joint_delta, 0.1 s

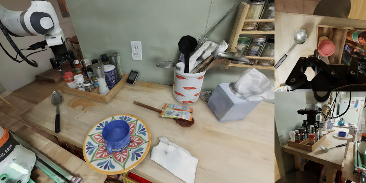R joints 21 -2 1 -140 3 139 101, 446 187 141, 0 3 -100, 99 13 0, 79. Camera 22 -546 469, 69 43 -58, 48 -87 -8

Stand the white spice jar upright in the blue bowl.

R481459463487560455304501
